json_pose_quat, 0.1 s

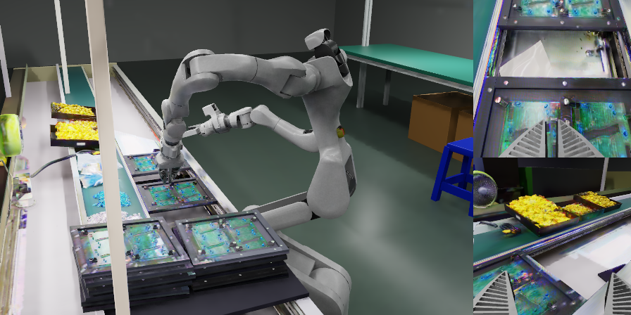R 512 -250 108, 94 -4 -33, -4 -100 2, 118. L 393 138 34, 33 -38 -86, -75 -66 0, 11. Base. Camera -534 1758 806, 34 -88 -34, -93 -36 0
{"right": {"position": [0.512, -0.250, 0.108], "rotation": [0.019, 0.815, -0.010, 0.579], "gripper": 0.118}, "left": {"position": [0.393, 0.138, 0.034], "rotation": [0.108, 0.880, -0.397, 0.239], "gripper": 0.011}, "base": [0.000, 0.000, 0.000]}

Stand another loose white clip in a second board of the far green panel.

{"right": {"rotation": [0.019, 0.815, -0.009, 0.579]}, "left": {"position": [0.391, 0.140, 0.036], "rotation": [0.108, 0.880, -0.397, 0.238], "gripper": 0.012}}
